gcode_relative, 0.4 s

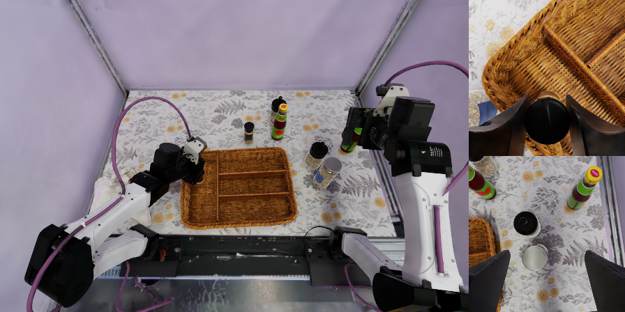R 271 -336 304, 80 -8 -59, -10 -99 0, 85. L 265 157 107, 63 -49 -60, -63 -78 -2, 39. Camera -121 12 855, 50 2 -86, 1 -100 -2

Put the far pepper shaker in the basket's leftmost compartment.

T2 G91 G1 X-1.1 Y0.8 Z-0.3 A-0.2 B-0.2 C0.2 S24.3
